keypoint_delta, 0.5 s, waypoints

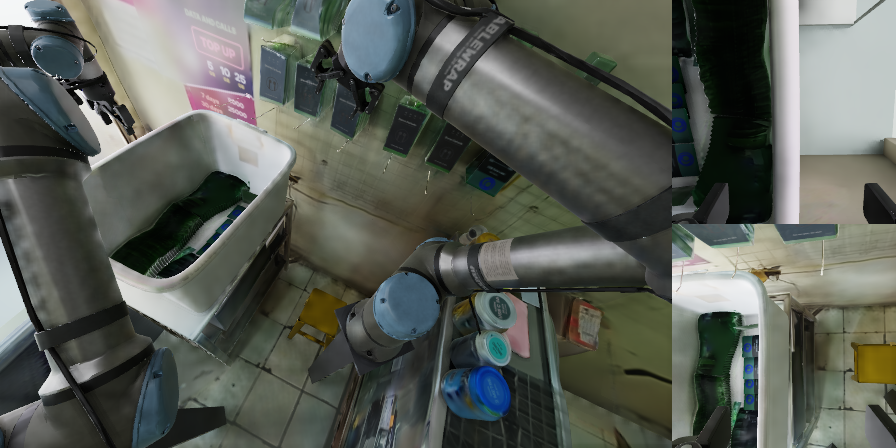R 52 288 545, -17 93 33, 89 29 -36, 88. L -615 602 736, 1 100 0, -92 1 40, 87. Camera 663, 15 80 59, 98 -19 0

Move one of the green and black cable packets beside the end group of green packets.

R537473483490505474501484552 L500500500496500502504500498
